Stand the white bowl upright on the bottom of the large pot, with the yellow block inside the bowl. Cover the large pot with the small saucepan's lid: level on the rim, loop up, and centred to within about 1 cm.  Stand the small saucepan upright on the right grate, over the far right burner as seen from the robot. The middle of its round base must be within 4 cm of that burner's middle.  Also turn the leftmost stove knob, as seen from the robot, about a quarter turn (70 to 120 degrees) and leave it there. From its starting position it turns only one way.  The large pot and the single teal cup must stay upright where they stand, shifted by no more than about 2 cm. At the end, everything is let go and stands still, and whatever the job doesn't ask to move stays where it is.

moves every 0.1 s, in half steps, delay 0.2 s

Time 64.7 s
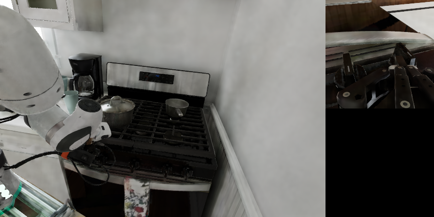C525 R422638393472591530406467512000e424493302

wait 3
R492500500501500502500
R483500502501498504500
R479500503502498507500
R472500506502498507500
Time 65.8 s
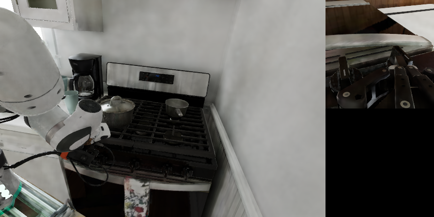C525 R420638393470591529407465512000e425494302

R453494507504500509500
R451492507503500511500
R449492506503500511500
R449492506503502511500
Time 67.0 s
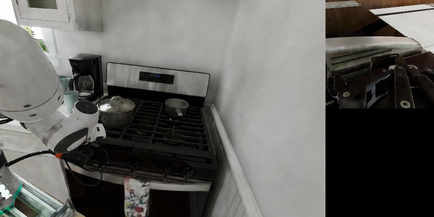C525 R413639393466589529409461512000e426496300

R489500503
R489500503
R491500504
R491498504
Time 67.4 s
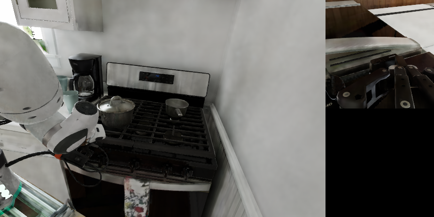C525 R413639393465589529409461512000e427497299

R495498505
R497498505
R501496504
R503496503
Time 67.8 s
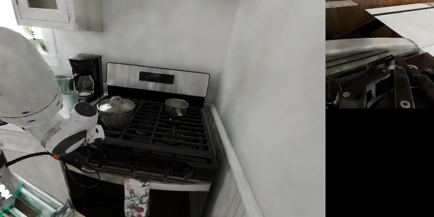C525 R411639393464588530410459512000e427498299

R504498501
R504498499
hold
hold
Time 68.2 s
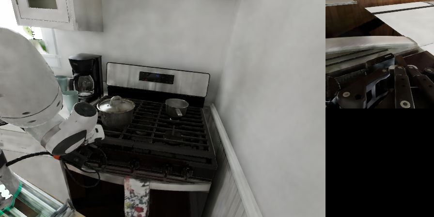C525 R411639394464588531409459512000e427498299

hold
R503500497
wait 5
R508498494499502498500
R514496491497504497500
R519494488497506497500
R522492485497508497500
R525490483496510499500
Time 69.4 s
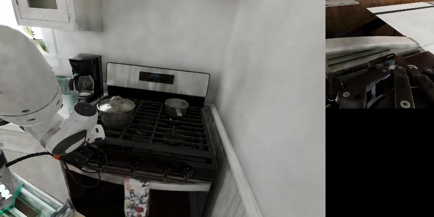C525 R413639394465589530409460512000e426497299

R520490484496512499500
R518490484496512501522
R514492483496512501522e478494480
R514492483496512501519e478494480
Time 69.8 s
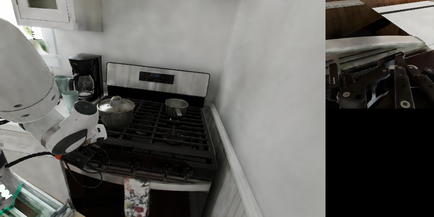C525 R416638392468590531408463515000e424495299

R514492483494512501510
R515494481494510501500
R512494482494510501500
R513496480494510501522
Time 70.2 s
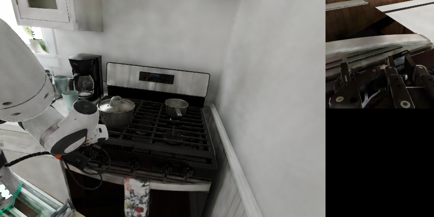C525 R420637390472591531409465520022e422494297

R513496480494510501522e479496483
R515494481494510501519e480498481
R517494481494512501510
R517496479492512500500
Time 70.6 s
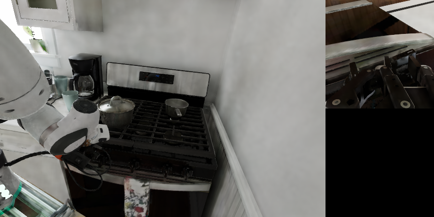C525 R423636389474591531409466524038e420493297

R515498481492508500500
R515498481492508500522
R519498482492508500522
R521498480492510500519e485500486
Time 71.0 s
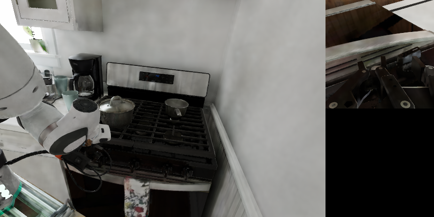C525 R426635388476592531410467528044e418492296

R526498479492512500511e483500484
R527498480492512500500
R525498481494510501500
R527500484494508499522
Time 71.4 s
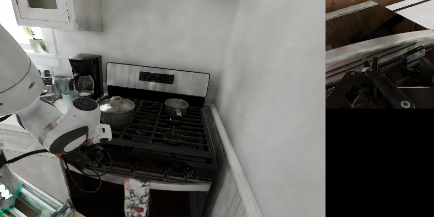C525 R428635386479593531411469532066e416490296

R527500484494508499522
R527500484492510498519
R528498484492510498510
R528498484492510498500e490502489
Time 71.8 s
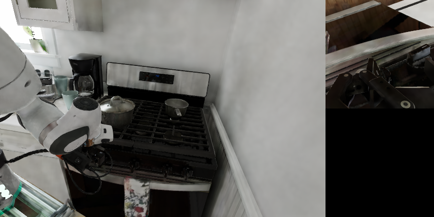C525 R431634385481593530412470536082e415490295

R528498484494510499500e491502487
R524498485494508499500
R520500486494506499500
R515502489496504501500
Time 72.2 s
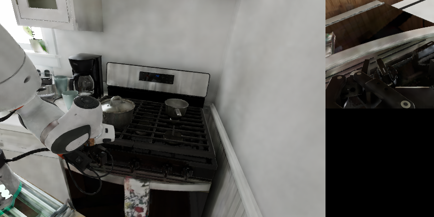C525 R434634384483594530413472540088e414489296

R511502490
R511502490
R508502492
R508502492
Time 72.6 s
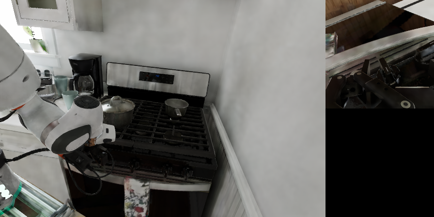C525 R435633384484594529413472541088e414489295

R508502494
R504500499
R501500502
R499500506
